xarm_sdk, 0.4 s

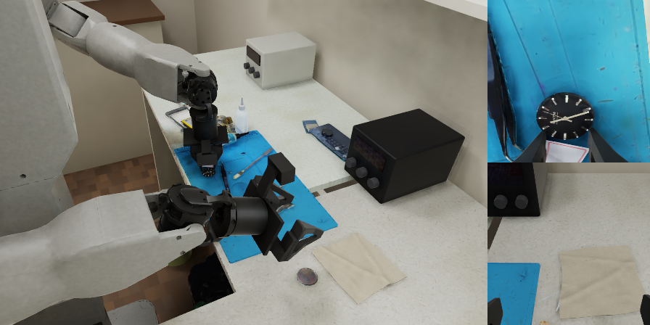R 439 -247 130, 92 0 -38, 0 -100 0, 89. L 390 88 11, 0 0 -100, -95 30 0, 27. Camera 170 -606 583, 33 72 -61, 91 -41 0
right.set_servo_cartesian([439.3, -247.0, 129.7, -179.8, -67.4, -0.2])
right.set_gripper_position(840)
left.set_servo_cartesian([390.0, 87.6, 11.4, -179.9, 0.1, -107.3])
left.set_gripper_position(256)

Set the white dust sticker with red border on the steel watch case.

right.set_servo_cartesian([439.2, -244.9, 130.7, -179.8, -67.4, -0.2])
left.set_servo_cartesian([389.7, 86.5, 48.1, -180.0, 0.1, -107.3])
left.set_gripper_position(198)
